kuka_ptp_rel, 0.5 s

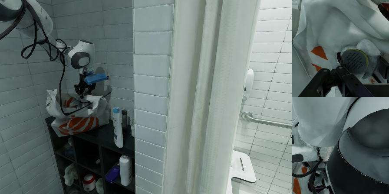R joints 13 27 -7 -98 26 133 -79, 700 127 207, 16 25 -96, -93 37 -5, 51. Camera -66 -422 502, 93 19 -33, 20 -98 1

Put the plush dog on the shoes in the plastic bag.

PTP_REL {A1 -0.81, A2 2.38, A3 -0.14, A4 3.23, A5 0.33, A6 -4.61, A7 0.30}
GRIP(11.1)
